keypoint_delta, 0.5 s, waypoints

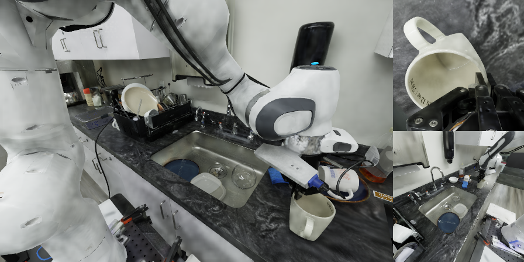R 270 381 330, 14 99 1, -42 5 91, 6. Camera 489, -2 45 89, 100 5 0

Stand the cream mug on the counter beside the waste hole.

R506511500500501507505500497
